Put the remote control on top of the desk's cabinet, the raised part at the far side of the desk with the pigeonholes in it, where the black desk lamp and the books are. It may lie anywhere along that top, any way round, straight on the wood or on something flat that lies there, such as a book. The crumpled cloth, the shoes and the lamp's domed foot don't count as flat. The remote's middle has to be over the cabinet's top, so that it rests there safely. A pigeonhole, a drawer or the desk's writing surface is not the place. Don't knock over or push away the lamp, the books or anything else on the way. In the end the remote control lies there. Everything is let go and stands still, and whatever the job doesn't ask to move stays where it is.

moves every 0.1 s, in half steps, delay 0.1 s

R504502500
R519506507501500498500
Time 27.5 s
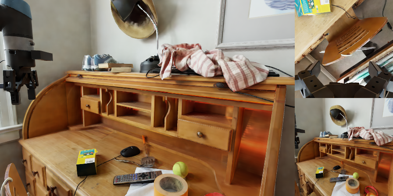C510 R398529383499600499515499401085

R539512513502500494500
R561520520501500491500
R579530524500502488500
R595540529500502488500
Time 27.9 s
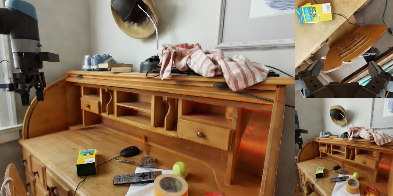C510 R406531386504600500515499401085

R607546533502502485500
R617554532502502485500
R624560532502502482500
R627570531502502482500
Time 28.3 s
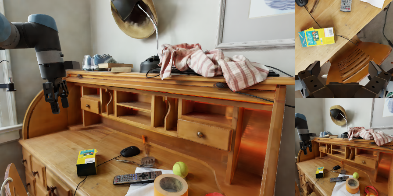C510 R426539392514599501514500401085

R628574529501502479500
R624582524502504478500
R620586519502504478500
R614590515503504481500
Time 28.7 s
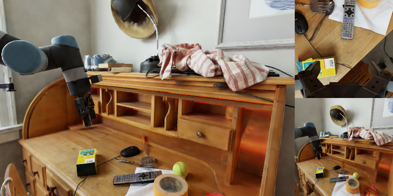C510 R450552398528596503512499401085

R605592510501504479500
R596592506501504479500
R584588501501504479500
R575586498502504482500
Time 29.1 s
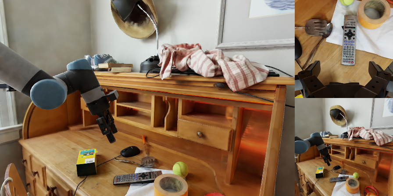C510 R470568401542591504510500400085

R563582495501504484500
R550578492500504486500
R540570490500504488500
R531560489500504488500
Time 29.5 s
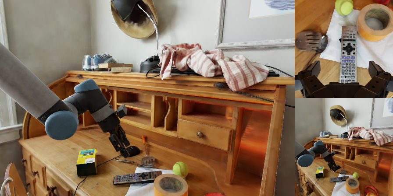C510 R482581401552585504507500400085

R524548489501504491500
R514538490500502493500
R505526492
R502516494
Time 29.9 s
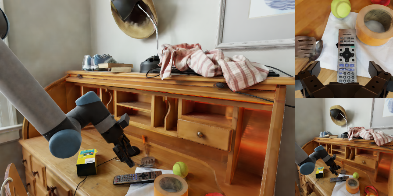C510 R487589400557582504506501400085

R498508496
R498506496
R498506496
R498506496
R497504498
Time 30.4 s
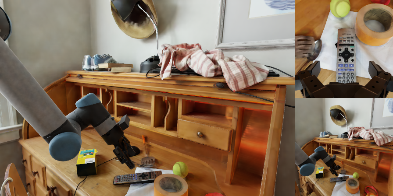C510 R487590399557582503505500400085

hold
hold
hold
hold
R506512499500500500488
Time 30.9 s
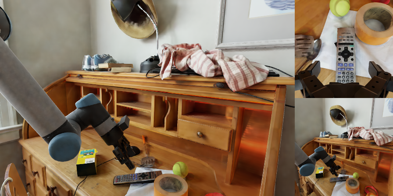C510 R487590399557582503505500400085

R511522498500502500488
R514530497500502500489
R515528498
R515524498
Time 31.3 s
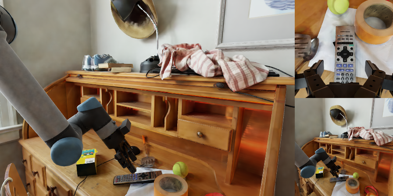C510 R488594399557582503505500400073

R514524500
R513526501
R515528502
R515528502
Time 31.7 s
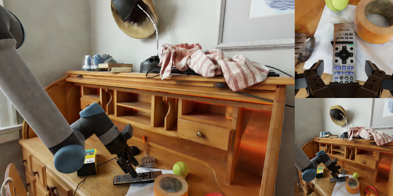C510 R490599398557582502504500400073

R515528502
R511518502
R511514502
R509512501
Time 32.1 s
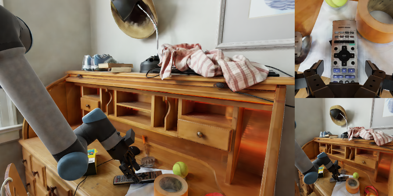C510 R492604398557582502504500400073

R509510501500500500460
R506502502500500500460
R503498502501500498460
R503498502501500498460
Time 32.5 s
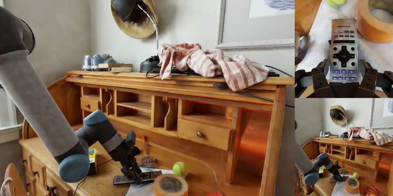C510 R492606398557582502504500400051

R503498502501500498460
R502500501500500500460
R500500500500500500460
hold
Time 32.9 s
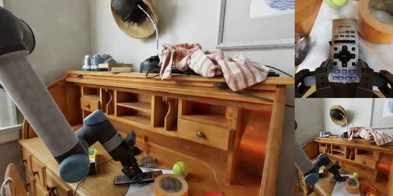C510 R493605399557582502504500400047

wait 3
R497488501
R493476500
R490466501
R488466500
R490466501
R488464500
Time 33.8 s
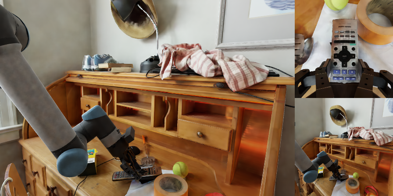C510 R491601398557582502504500400047

R488464500
R487464501
R492472502
R487474501
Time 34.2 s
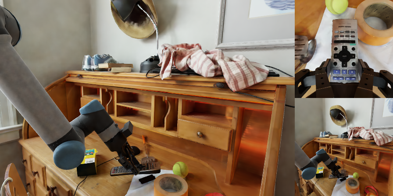C510 R490595398557582502504500400047

R484474499
R478468500
R480468502
R478468500
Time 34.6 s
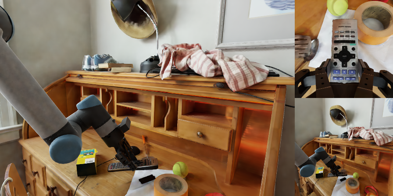C510 R487591398557582502504500400047

R479468499
R478468500
R480468502
R485476502
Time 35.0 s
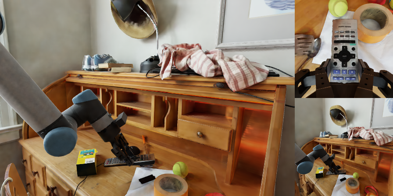C510 R484586398557582502504500400047

R491486499
R496494500
R497496501
R497494501
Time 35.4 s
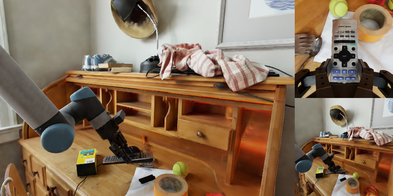C510 R482584398557582502504500400047

R497494501
hold
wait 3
R498492506500498500490
R493468522500494500490
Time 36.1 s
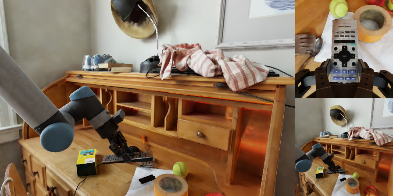C510 R482583398557582502504500400047

R483434546500486500490
R471396569500480500490
R453366582500474500490
R434338589500472500490
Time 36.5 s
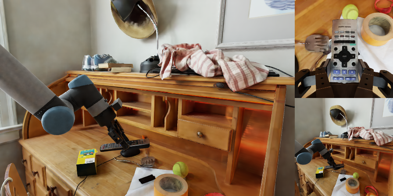C510 R478571407556582507513500401047

R411322588500468500490
R391310582500466500490
R373308569500466500490
R361314551500468500490
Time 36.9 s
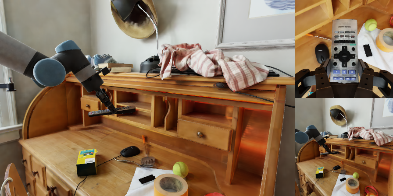C510 R460539422553583518533499406047

R357328535502470501490
R362350516502472501490
R378374506500476500490
R404406498500480500490
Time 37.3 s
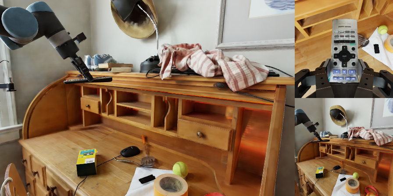C510 R435509427548583527550500413047

R440442497500488500490
R475474498
R494490501
R502496504
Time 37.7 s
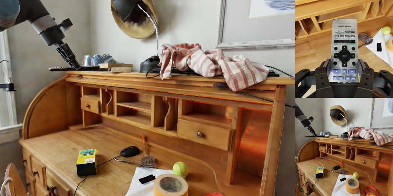C510 R424499427546584530556500417047

R502496504
R501496503
R502496501
hold
hold
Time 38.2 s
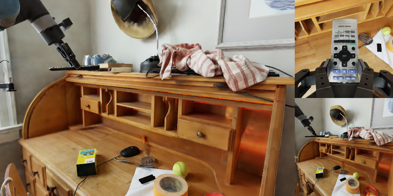C510 R424499427546583531556500417047

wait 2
R503498507
R513488520500498500490
R527474543500496500490
R540460563500494500490
R551452584500492500490
R557450600499490502490
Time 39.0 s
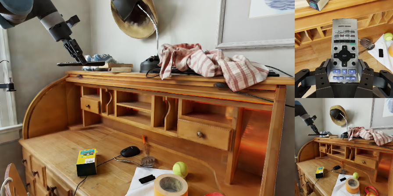C510 R430493435545583532558500418047

R562452615499490502490
R562458627499488502490
R562464634500488500490
R560474637500488500490
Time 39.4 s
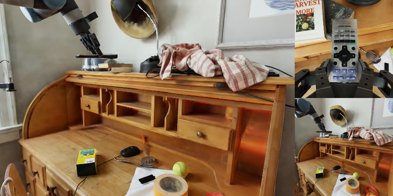C510 R441484457543584535563500423047

R554486636499488502490
R545498630499488502490
R538506623499488502490
R529512611500490500490
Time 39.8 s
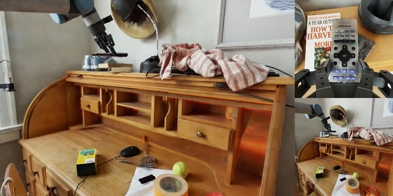C510 R451480481540584538569500427047

R523518595499490502490
R515520578499492502490
R510518559497494501490
R505514536
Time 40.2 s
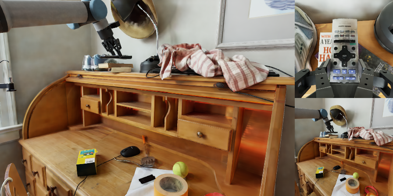C510 R455483498537584540573500431047

R502510515
R500506504
R499504502
R499504502
